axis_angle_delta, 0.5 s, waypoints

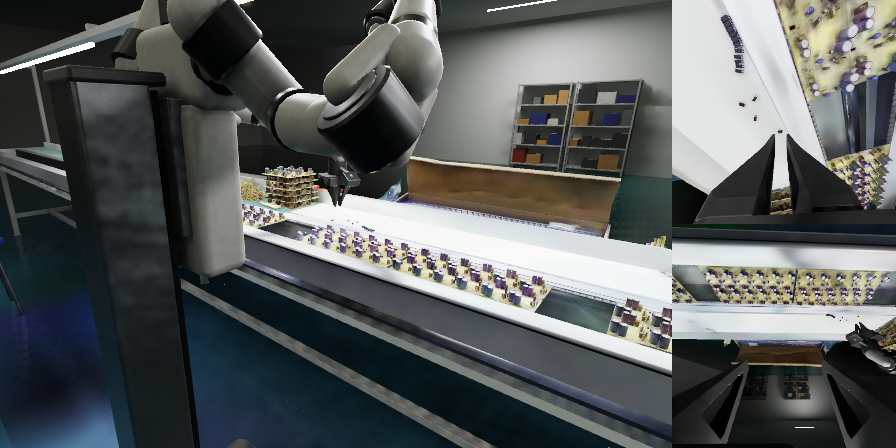R 274 -245 313, 54 1 -84, -2 100 0, 89. L 512 105 70, 3 2 -100, -91 41 -2, 13. Camera -376 -634 334, 74 62 -28, 64 -77 0

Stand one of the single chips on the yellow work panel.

right gripper: 8.9
left position: 4.3 -1.5 -3.3; rotation: 0.14 -0.01 -0.99 9.4; gripper: 1.4
